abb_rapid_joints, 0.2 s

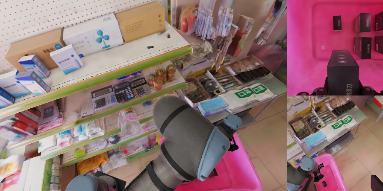R joints -72 -54 -111 -77 81 15, 378 -357 142, 49 -1 -87, 2 -100 2, 88. L joints -126 -150 -88 -32 90 119, 465 -205 -512, 0 1 -100, -41 91 1, 41. Camera 71 3 468, 53 31 -79, 31 -94 -16
T_ROB_R: MoveAbsJ [-71.5,-53.7,-110.8,-77.5,80.9,14.6], vmax, fine, tool0;
T_ROB_R: g_MoveTo 87.5;
T_ROB_L: MoveAbsJ [-126.1,-150.3,-88.0,-31.8,90.2,119.3], vmax, fine, tool0;
T_ROB_L: g_MoveTo 40.6;

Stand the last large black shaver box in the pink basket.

T_ROB_R: g_MoveTo 87.6;
T_ROB_L: MoveAbsJ [-127.3,-166.1,-79.0,-25.0,90.2,118.1], vmax, fine, tool0;
T_ROB_L: g_MoveTo 0.5;
